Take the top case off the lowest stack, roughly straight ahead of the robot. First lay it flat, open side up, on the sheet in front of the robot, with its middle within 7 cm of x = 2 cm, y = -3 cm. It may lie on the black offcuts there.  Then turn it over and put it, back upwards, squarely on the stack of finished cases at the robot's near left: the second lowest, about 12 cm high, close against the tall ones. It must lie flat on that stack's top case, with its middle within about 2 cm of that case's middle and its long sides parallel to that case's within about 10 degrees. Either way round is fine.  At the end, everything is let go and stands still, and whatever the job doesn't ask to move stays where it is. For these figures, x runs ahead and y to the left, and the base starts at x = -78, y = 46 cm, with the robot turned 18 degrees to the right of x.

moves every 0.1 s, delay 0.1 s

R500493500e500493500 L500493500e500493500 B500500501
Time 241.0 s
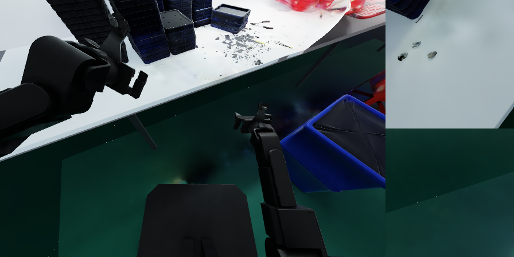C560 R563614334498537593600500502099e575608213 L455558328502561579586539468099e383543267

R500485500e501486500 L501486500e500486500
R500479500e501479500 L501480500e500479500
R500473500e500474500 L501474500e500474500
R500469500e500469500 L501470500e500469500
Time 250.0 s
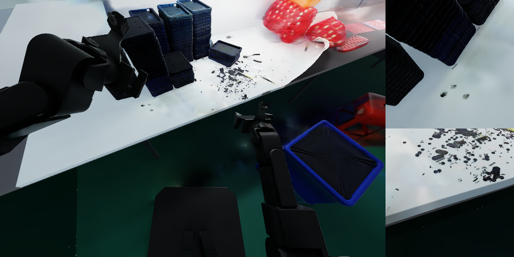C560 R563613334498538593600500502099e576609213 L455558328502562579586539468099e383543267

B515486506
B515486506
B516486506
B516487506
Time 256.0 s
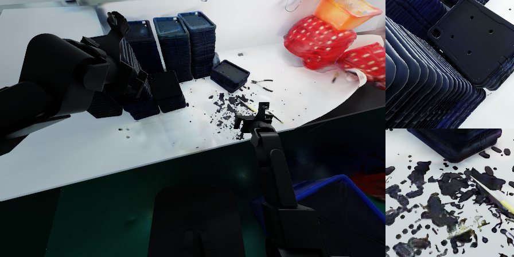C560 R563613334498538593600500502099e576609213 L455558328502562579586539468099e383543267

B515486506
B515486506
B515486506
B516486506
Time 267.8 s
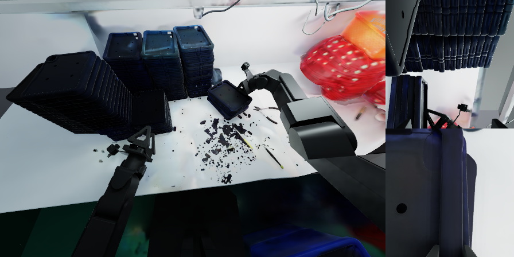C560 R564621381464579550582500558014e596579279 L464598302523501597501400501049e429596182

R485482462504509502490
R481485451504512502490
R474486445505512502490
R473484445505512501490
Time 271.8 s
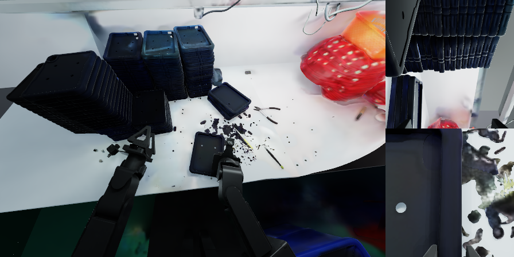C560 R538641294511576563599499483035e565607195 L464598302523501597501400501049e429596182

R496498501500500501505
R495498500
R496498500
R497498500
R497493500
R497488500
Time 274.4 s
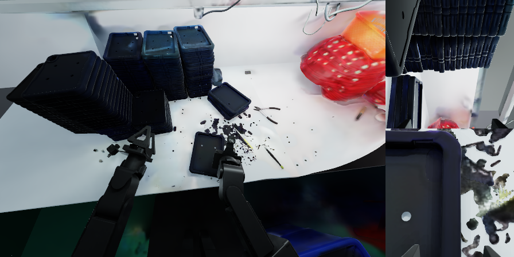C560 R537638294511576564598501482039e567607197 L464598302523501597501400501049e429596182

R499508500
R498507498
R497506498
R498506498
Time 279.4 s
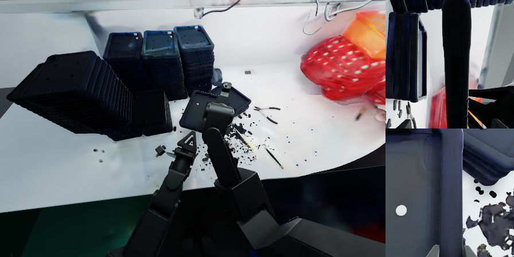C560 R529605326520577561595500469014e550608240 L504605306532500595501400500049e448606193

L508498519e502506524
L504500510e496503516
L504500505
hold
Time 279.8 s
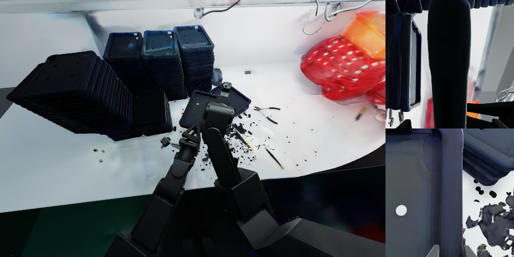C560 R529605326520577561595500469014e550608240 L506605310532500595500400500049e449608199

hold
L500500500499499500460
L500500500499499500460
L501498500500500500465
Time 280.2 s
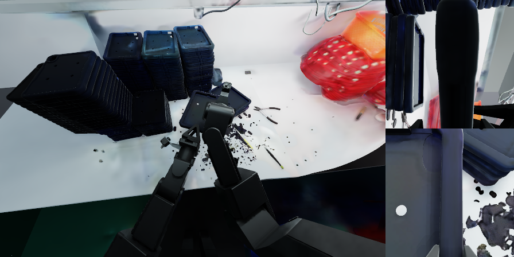C560 R529605326520577561595500469014e550608240 L506605310532500595501400500015e449608200

L500499499500500500485
L500499500500500500485
L500499500500500500485
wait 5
R500499500501500500524
R500499500501500500524
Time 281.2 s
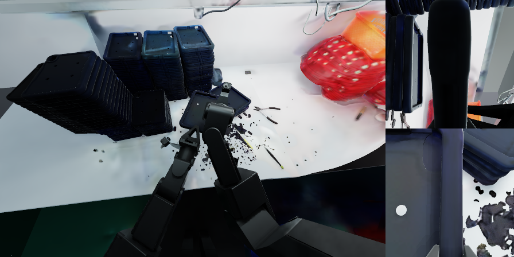C560 R529605326520577561595500469017e549608240 L506605310532501595501400501015e449608200

R499499500500500500521
L500498500
L500498500
hold
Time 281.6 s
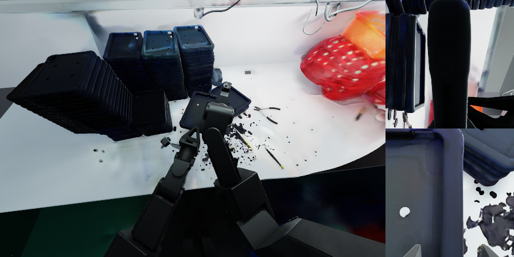C560 R528604326520577561595501469037e549608240 L506606310532501595501400501015e449608200

hold
R502495500
R503489501
R512481504504497499500 L500499500500500501490
R522474507507495499500 L500499500500500502490
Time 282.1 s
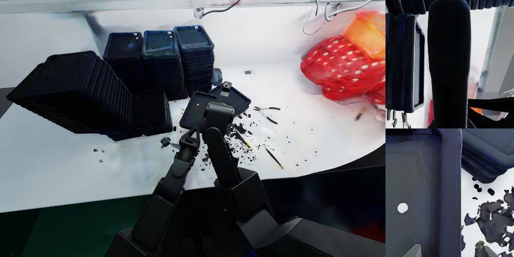C560 R529601326518576562596501472037e555608241 L506606310532502595501400501015e448608200

R540477508509492499500 L498496499503499510490e489499506
R553479510512491498500 L497492498505498517490e485499508
R563480510514491496500e566497487 L496484498508500525490
R562483508513489496500e567492481 L494477500511499531490
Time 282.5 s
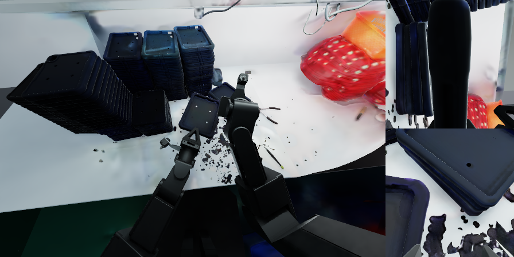C560 R546594331506565576599504489037e573607239 L504607309528507596533406497015e444607202

R558489504510492497500 L494472500512498533490
R554491504509493496500 L495474499511498534490
R537492503507494497500 L496474498511499533490
R528495500504497497500 L496475497512499534490
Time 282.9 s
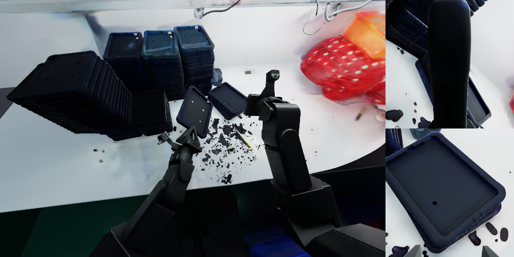C560 R563591334500555583600501500037e591604234 L500600308521507598578438488015e438607209

R512497499 L495477497511499535490
R507498499 L496480497510499534490
R502498499 L494481498510499534490
R502499499 L493485498509498535490
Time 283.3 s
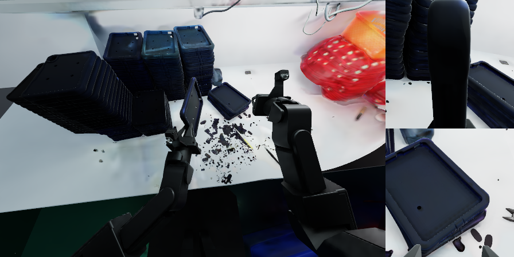C560 R565591334499555584600501500037e595602233 L497593307515503599598490485015e432607216

R502498499 L490491499506498536490
R502499499 L489498500503497536490
R502499499 L486501501502496537490
R502500499 L484502502502496537490e478491514
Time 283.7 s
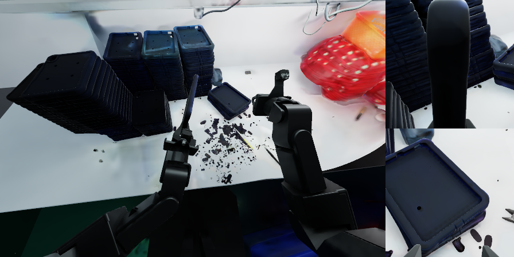C560 R565590334499555584600501500037e595602233 L494592306509507599592537489015e426605221

L482500503503496537490e475489516
L482498503503497538490
L484498501502496536490
L483494500503496536490
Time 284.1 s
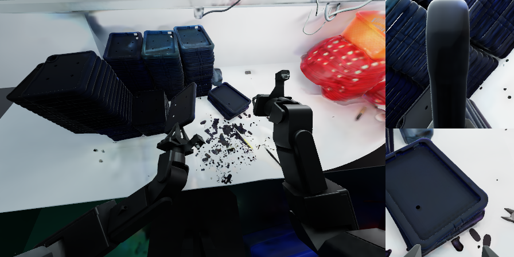C560 R565590333499555584600501501037e595602232 L486595306497509600550586493015e417601226

L483490502504497534490
L483490503504497533490
L481493506503497526490
L479496510501498519490e480485518
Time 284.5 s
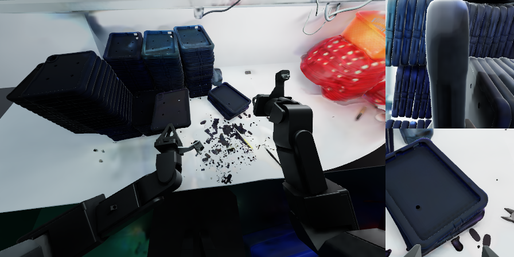C560 R565590333499555584600501501037e595602232 L480596306490506599512599495015e411597230

L473500517501497512490e479483515
L470501522501497505490
L469507523499496502490
L468508523499496501490
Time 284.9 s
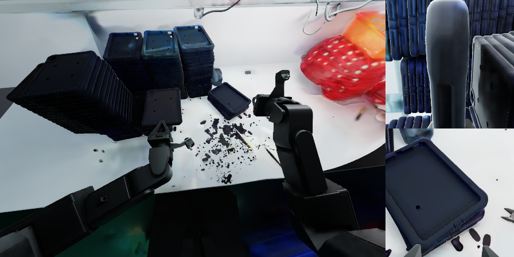C560 R565590333499555584600501501037e595602232 L471598312486508599501600492015e405592233

L475503519500497501490
L482500514
L490498509
L493496506
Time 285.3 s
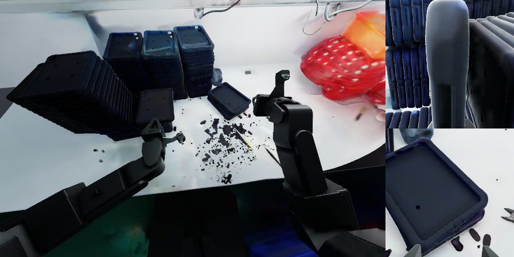C560 R565590333499555584600501501037e596602232 L465601316484509598501600491015e402590234

L495495505
L496494505
L496494505
L496494505
L496496504
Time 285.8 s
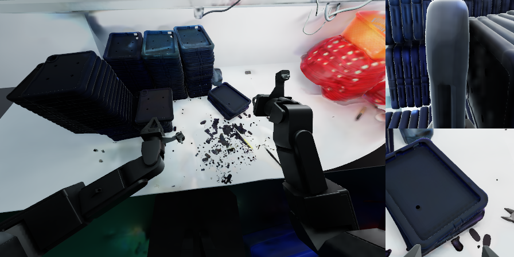C560 R565590333499555584600501501037e596602232 L464600317484508598501600492015e401589234

L498498502
hold
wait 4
L496502502
L492504503
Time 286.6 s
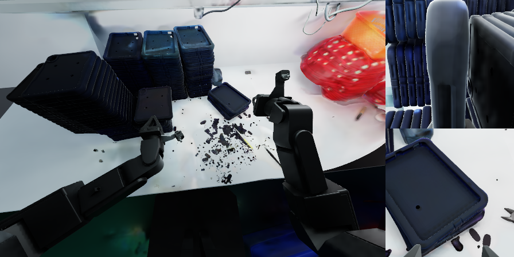C560 R565590333499555584600501501037e596602232 L463600318484508598502600492015e400589234

L484508506
L479511508
L480513506
L484513503
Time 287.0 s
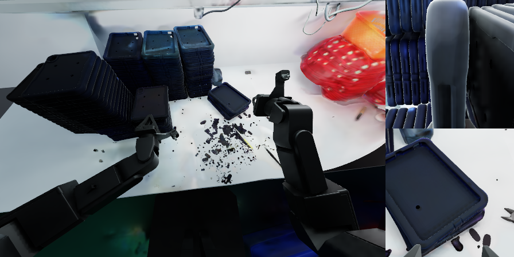C560 R565590333499555584600501501037e596602232 L457602321484507598501600493015e398587234

L491511500
L494509499
L497507498
L498505497
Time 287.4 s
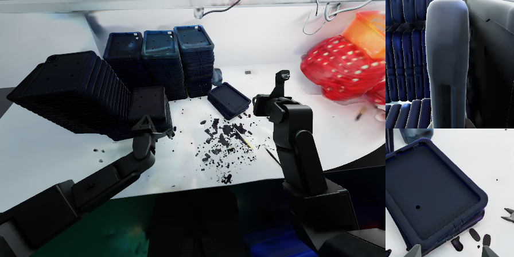C560 R565590333499555584600501501037e596602232 L454604322484506598501600494015e397585234

L499504496
L500503496
L500504496
L500504496
L500503497
L500501498
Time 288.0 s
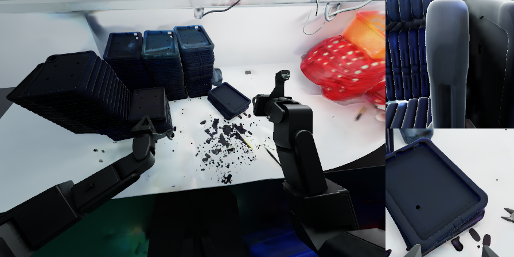C560 R565590333499555584600501501037e596602232 L454605322484507598501600493015e397585233

hold
L500500499500500500514
L500500499500500500510
L500500499499500500507
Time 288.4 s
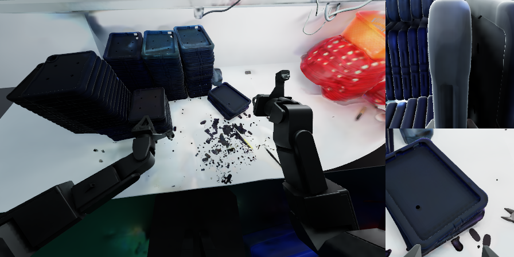C560 R565590333499555584600501501037e596602232 L454605322484507598501600493025e397585233

hold
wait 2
L501500497
L501500495
L503500490
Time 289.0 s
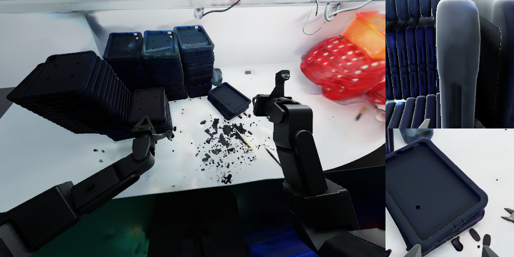C560 R565590333499555584600501501037e596602232 L454606321484509598501600491025e396585232

L504498486
L507496479
L507495475
L510495469
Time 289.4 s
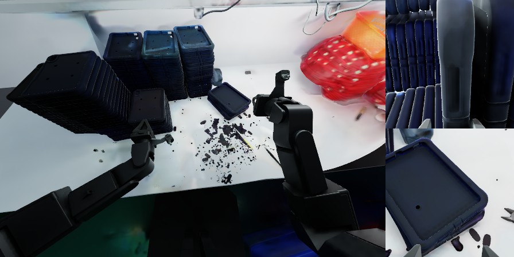C560 R565590333499555584600501501037e596602232 L454606314482508598501600492025e396585228

L510494466
L510495472
L508496480
L506496491
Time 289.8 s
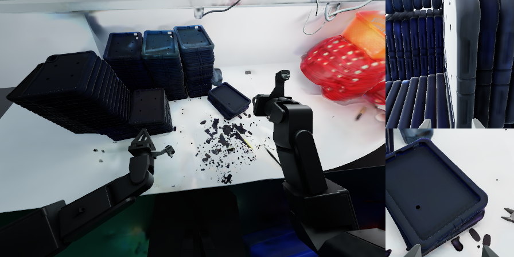C560 R565590333499555584600501501037e595602232 L456605304483508598501600492025e395585224

L504497496
L503498498
L503498498
L504498498
L504498498
L503498499
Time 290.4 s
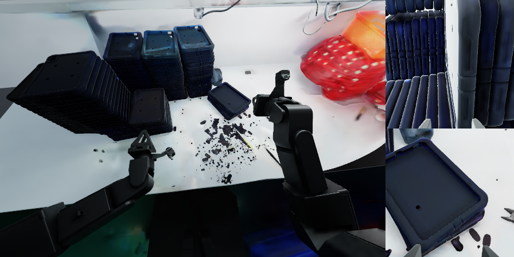C560 R565590333499555584600501501037e595602232 L456604303484508598501600492025e394584223

L502499499
L501499500
hold
hold
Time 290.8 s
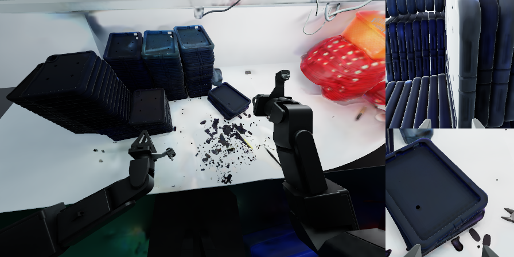C560 R565590333499555584600501501037e596602232 L457604303484508598501600492025e395584223

hold
hold
hold
hold
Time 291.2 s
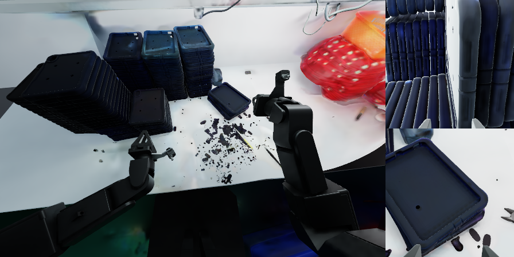C560 R565590333499555584600501501037e596602232 L457604303484508598501600492025e395584223

hold
hold
hold
hold
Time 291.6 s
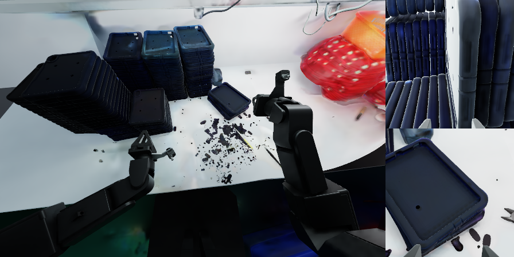C560 R565590333499555584600501501037e596602232 L457604303484508598501600492025e395584223

hold
hold
hold
hold
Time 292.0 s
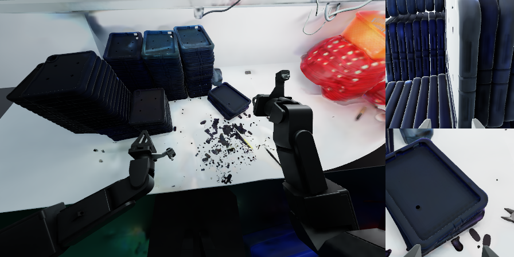C560 R565590333499555584600501501037e596602232 L457604303484508598501600492025e395584223

done
